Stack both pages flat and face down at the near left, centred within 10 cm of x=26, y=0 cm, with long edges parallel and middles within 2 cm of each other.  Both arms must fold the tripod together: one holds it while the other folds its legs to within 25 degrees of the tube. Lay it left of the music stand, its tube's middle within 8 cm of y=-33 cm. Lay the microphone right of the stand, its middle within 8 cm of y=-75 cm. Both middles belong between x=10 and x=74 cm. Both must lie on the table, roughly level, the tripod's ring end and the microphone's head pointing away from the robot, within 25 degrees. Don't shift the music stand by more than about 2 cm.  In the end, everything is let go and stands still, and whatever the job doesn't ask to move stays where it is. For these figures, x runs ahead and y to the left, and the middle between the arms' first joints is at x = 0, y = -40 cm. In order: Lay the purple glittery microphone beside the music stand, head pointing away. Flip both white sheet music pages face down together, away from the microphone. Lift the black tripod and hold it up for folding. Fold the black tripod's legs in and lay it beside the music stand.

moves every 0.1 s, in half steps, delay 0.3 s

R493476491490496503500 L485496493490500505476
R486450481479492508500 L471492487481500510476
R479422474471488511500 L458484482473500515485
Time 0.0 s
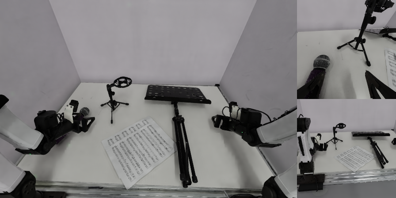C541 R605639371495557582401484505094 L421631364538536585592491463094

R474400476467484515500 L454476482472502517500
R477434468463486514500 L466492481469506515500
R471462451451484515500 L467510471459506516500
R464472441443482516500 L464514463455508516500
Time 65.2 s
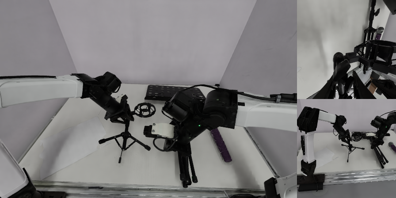C541 R519611308462593502489498401000 L482615343556583501583444499036

R489508509 L509474491493500493490
R489508509 L509474491493500493490
R489508509 L509474491493500493490
R489508509 L509474491493500493490
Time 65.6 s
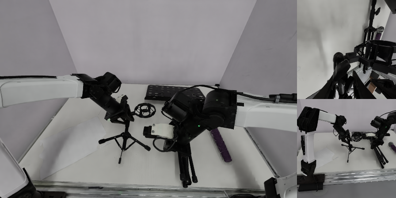C541 R518611308462593502490499401000 L482616343556583501583444499036

R491506509 L509474491493500493490
R495502507 L509474491493500493490
R496498504 L509474491493500493490
L507476491495500494490
L505484493
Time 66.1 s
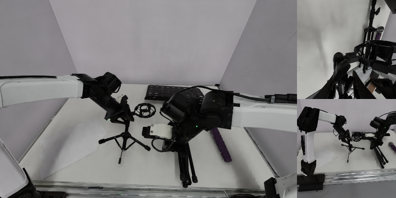C541 R517612309462593503490499400000 L483615343557582500582443499036

L501490494
L499492494
L502492496
L502492496
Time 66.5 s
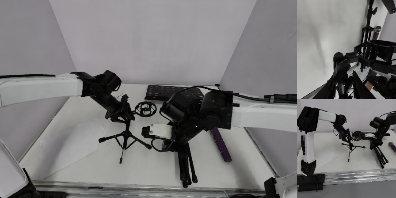C541 R517612309462593503490499400000 L484613342559581499581441500036

L502492498
L502492498
L502492498
L502492498
L502492498
L502492498
L502494498
L502494498
R480498502500500496500 L502494498
R460500504499500490500 L500494498
R446502501499500490500 L502494498
R449508491499502490500 L502494498
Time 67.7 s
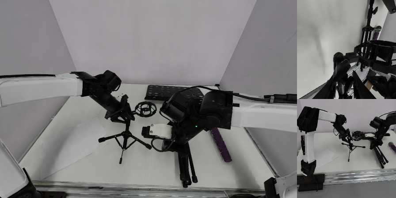C541 R517612309462593503490499400000 L484613342558581498581442501036

R464514481497502490500 L502494498
R470510481497504492500 L500494498
R460510484498506496500 L502494500
R450510485 L504492502
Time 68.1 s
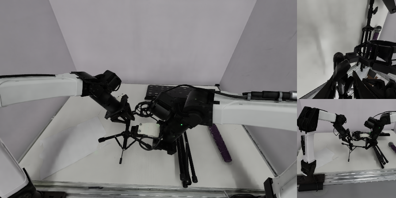C541 R509612311464593504492501400000 L483613342558581498581442501036

R437512488 L506492503
R429512493496504502500 L507490505
R427510493496504504500 L507490507504498496490
R433510491496502504500 L507490507503498494490
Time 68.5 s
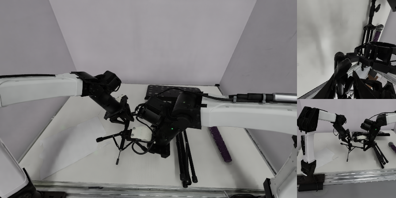C541 R504615309469595504491502400000 L483614341557582497582443501036

R446506487 L509490507503498494490
R460502486 L509490507503498494490
R467500487 L509490507503498494490
R471500489 L509488507503498494490
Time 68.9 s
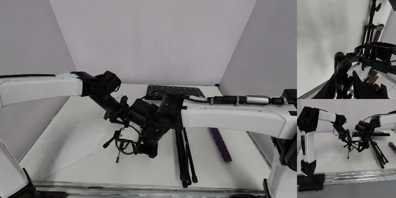C541 R494618310469595505491502400000 L482614341557582496582443501036

R471500489 L509490507503498494490
R469500491 L509490507503498494490
R471500491 L509490507503498494490
R471500491 L509490507503498494490
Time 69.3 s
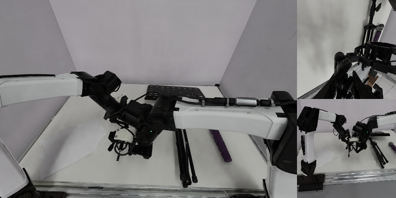C541 R491619310468595504491502400000 L482614341557582496582443501036

R473500491 L509490507504498496490
R479498490 L507490505
R483496490 L506492503
R483496490 L506492503
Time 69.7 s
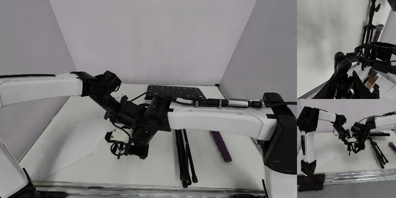C541 R488620310468595504491501400000 L483614341557582497582443500036

R483496490 L506492503
R483496490 L505492506
R483498492 L505492506
R485498491 L505492506
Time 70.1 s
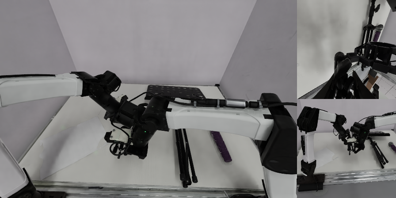C541 R487620310469595504491501400000 L483614341557582497582443500036

R487498493 L507490505
R489498493 L507492505
R489498493 L507492505
R489498493 L507492505
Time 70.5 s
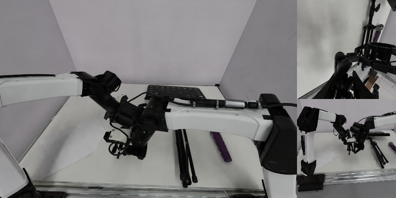C541 R487620310469595504489501401000 L483614341557582497582443500036

R489498495 L507492505
R489498495 L505490506
R489498495 L505492506
R489498495 L505492506
R489498495 L505492506
R489498495 L505492506
R490498497 L505492506
R490498497 L505492506
R492498497 L505492506
R492498497 L505494506
R494498499 L504494504
R494498499 L502496504
R494498499 L502496504
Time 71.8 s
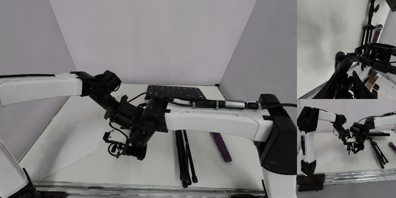C541 R486620309469595504489501401000 L483613341558582497582442500036

R522488498498498504540 L503496506
R550480499498498504540 L502496504
R556478498498498502537 L502496504
R579458502500500502508 L498518498500504504490
R596446511502502500505 L489546489499510512490
R618456512501504494500 L484568485500512516490
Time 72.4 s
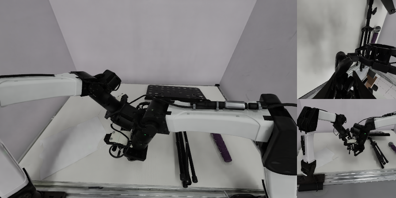C541 R488622308468595503490500401040 L484612343560580499580440502036

R629460519499510490500 L480592484498514522490
R632468529499516486500 L476616478497516526490
R635476529496520480500 L474632478497518530490
R643484526493526475500 L472636479497518532490
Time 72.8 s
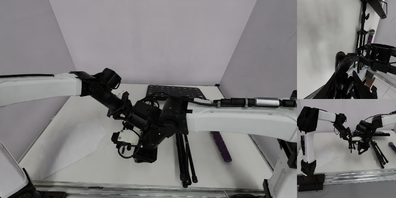C541 R495615306463593503490499400046 L486611345563577503577437501036

R649488525491532471500 L470632481497518532490
R645494524489534469500 L470616481499516530490
R649494525489538467500 L470606481499514528490
R651494523489540467500 L468600477499514526490
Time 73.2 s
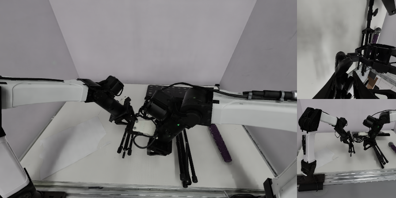C541 R506609310463593506483499401046 L487620345561579501579439499036

R646498518489538467500 L466594477498512524490
R651496519488540465500 L465594475496512524490
R653496519487542465500 L465594475496512524490
R646498514487538465500 L465592475494512525490
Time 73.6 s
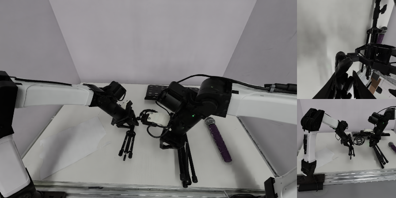C541 R518605314468594507469497405046 L487627345559580501580441497036

R650496513487540465500 L463584473495512527490
R645494506487538465500 L463576472495512527490
R643494504487536467500 L463570472494512525490
R620496498489528469500 L463568472494512525490
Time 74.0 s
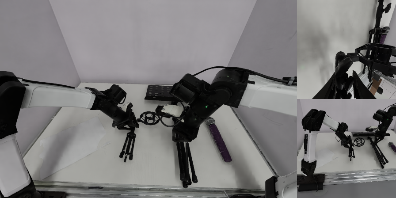C541 R530602319474596508454495412046 L487631345560580501580440496036

R610496493489524471500 L461570470495512527490
R602496490489522473500 L461570468493512527490
R600494492489522475500 L461570468493512527490
R596490495492522477500 L461570468493512527490
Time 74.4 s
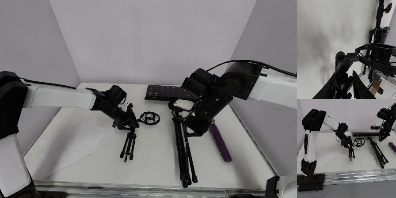C541 R540601322480598509442496418046 L488631346560580502580440496036

R590488491494518479500 L461570468493512527490
R583488488494516479500 L461570468493512527490
R579488488494516479500 L463564470492510525490
R579488488492516479500 L467546473494508519490
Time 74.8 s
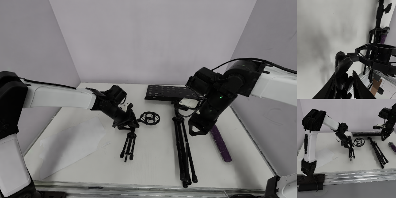C541 R546601324485599507436496423046 L488631346560580502580441496036

R579488488492516481500 L478522482495506513490
R575490487492514481500 L487506489499504506490
R569492483494512480500 L489502491498504504490
R563492482494510482500 L491502491498504504490
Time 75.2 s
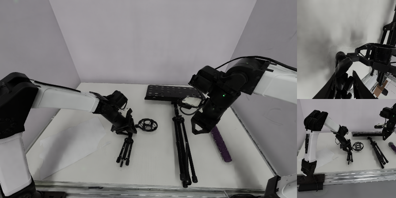C541 R549600325487599507433497426046 L484639343553585498585447495036

R561492482494508482500 L491502491498504504490
R561492482494508482500 L491502491498504504490
R559492482494508482500 L491502491496504504490
R559492482494508482500 L491502491496504504490
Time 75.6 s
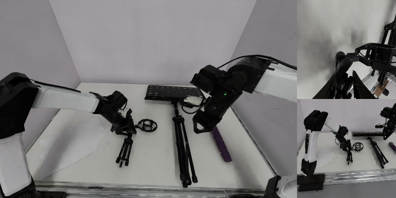C541 R551600325488599507432497427046 L484639343552585498585448494036

R559492482494508482500 L491502491496504504490
R559492482494508484500 L491502491496502504490
R559492482494508484500 L491502491
R555492483494508484500 L493502493
R548496481492506485500 L493500495
R544498482492504485500 L493500495
R542498482493504487500 L493500495
R543498484493504487500 L493500495
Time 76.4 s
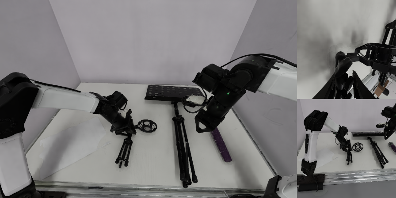C541 R553599325489599508431498428046 L483640343552586498585448494036

R543500484493504487500 L493500495
R542500482493504487500 L493500495
R542498482493504487500 L493500495
R542500482493504487500 L493500495
R542498482493504487500 L496500496
R542498482493504487500 L496498498
R542498482493504487500
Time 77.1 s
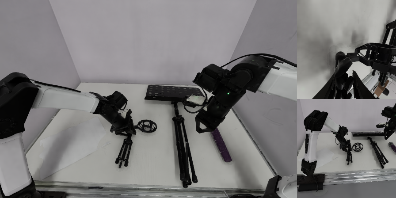C541 R553599325489599508431498428046 L483640342551586497586449494036

R542500482493504487500
R542498482493504487500
R538500482493504487500
R534500483493504489500 L500496502
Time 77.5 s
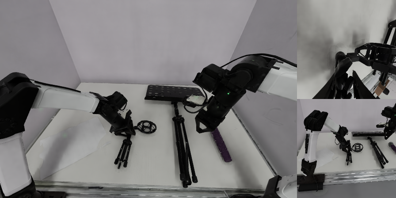C541 R553599325490599508430498428046 L483640342550586496586450494036

R533500485493502489500 L502496502502500500516
R531500485495502488500 L502496502502500500516
R531500485495502488500 L500496504502500500515
R531500485495502490500 L502496504
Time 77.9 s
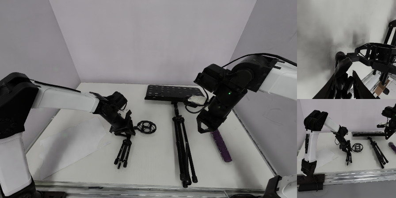C541 R554599325491599508430499429046 L483640341550586496586450494036

R529500485493502491500 L502496504
R529500485493502491500 L502496502
R529500485493502491500 L502496504
R529500485493502491500 L498498500
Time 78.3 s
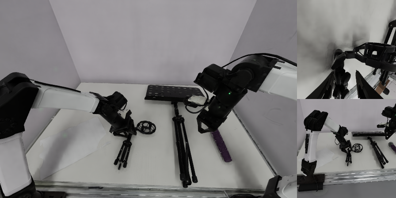C541 R554599325491599508430499429046 L482640341550586496586450494050

R529500485493502491500 L496500498
R527500485495502490500 L482478498
R519500488497502492500 L468454499
R511500493 L447424495
R508500495 L431402493500498502500
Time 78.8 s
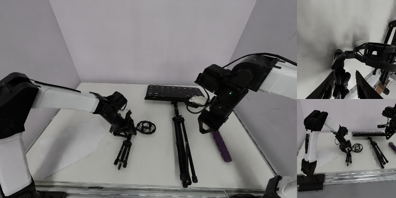C541 R556599324492600506429499429046 L482640341550586496586450494050

R504502496 L414390484499496508500
R504502498 L407386473495494513500
R504502498 L398386466494492517500
R502502498 L388390461492490521500
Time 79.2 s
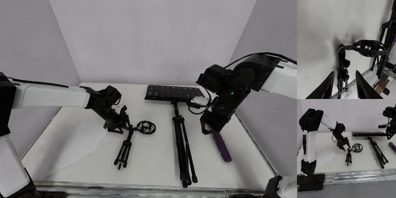C541 R558599323495600506429500430046 L476630342550587498586450494050

R502502498 L412428466492492521500
R502502498 L443466471492496517500
R504502498 L470498477491500513500
R504502498 L481510488493500511500
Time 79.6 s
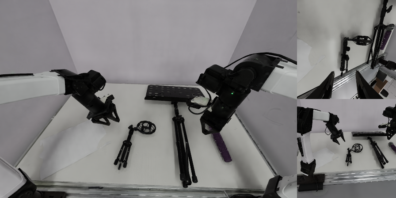C541 R558599323495600506429500430046 L463611340547588501588453498050

R502502498 L487508495497500508500
L490506499499500506500
L492504501
L492504501
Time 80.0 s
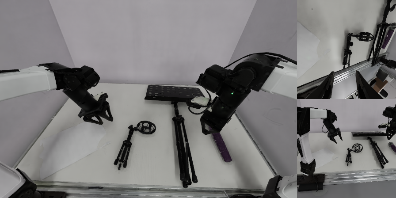C541 R558599323495600506429500430046 L459608337544590498590456500050

L492504501
L492504501
L492504503
L492504503
L492504503
L492504503
L492504503
L494504503
L494504503
L496502502
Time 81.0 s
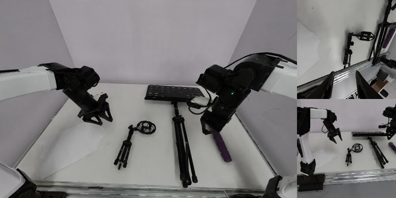C541 R558599323496600506428501430046 L459609336543590498590457500051

L498502504
hold
hold
hold
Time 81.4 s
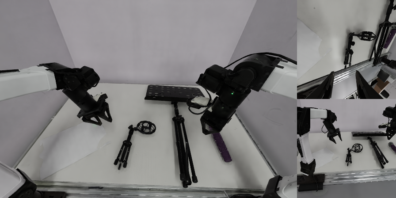C541 R558599323496600506428501430046 L458609336542591498591458500051

hold
hold
hold
hold
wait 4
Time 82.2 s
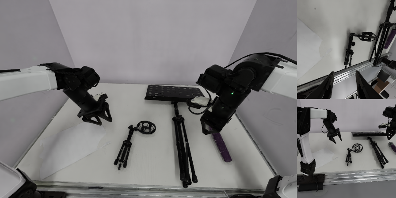C541 R558599323496600506428501430047 L458609337542591498591458500051

hold
hold
hold
hold
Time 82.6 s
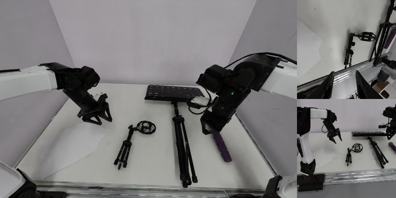C541 R558599323496600506428501430047 L458609337542591498591458500051

hold
hold
hold
hold
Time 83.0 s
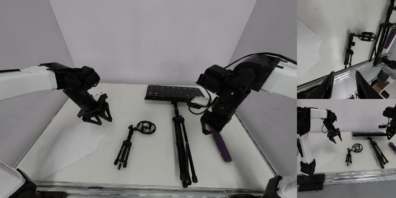C541 R558599323496600506428501430047 L458609337542591498591458500051

hold
hold
hold
hold
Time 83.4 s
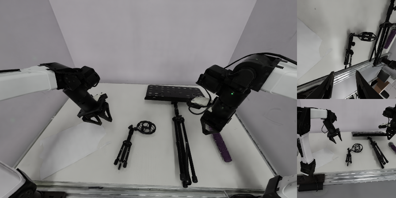C541 R558599323496600506428501430047 L458609337542591498591458500051

done
